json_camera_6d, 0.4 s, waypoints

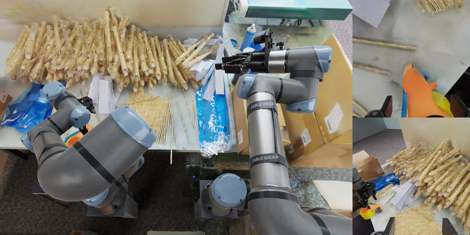R 162 -199 755, -82 -11 56, 53 -53 67, 63. L -454 53 1022, -2 49 87, 60 70 -39, 76. Camera 1016, 2 -50 -87
{"right": {"position": [0.162, -0.199, 0.755], "rotation": [-0.221, -0.842, -0.492, 0.528, -0.527, 0.666], "gripper": 0.063}, "left": {"position": [-0.454, 0.053, 1.022], "rotation": [0.802, -0.511, 0.310, 0.597, 0.703, -0.386], "gripper": 0.076}}

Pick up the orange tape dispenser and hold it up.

{"right": {"position": [0.159, -0.200, 0.752], "rotation": [-0.218, -0.837, -0.502, 0.516, -0.535, 0.669], "gripper": 0.064}, "left": {"position": [-0.454, 0.055, 1.025], "rotation": [0.804, -0.508, 0.310, 0.595, 0.704, -0.388], "gripper": 0.077}}
